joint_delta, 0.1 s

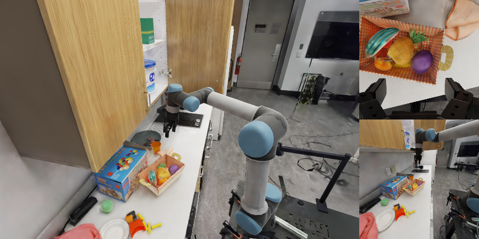R joints -214 -82 82 -94 -85 -18, 557 -190 548, 10 3 -99, -27 -96 -6, 70. Camera 282 697 1168, 21 -84 -49, -97 -24 0

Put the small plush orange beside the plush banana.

R564555574418482609500
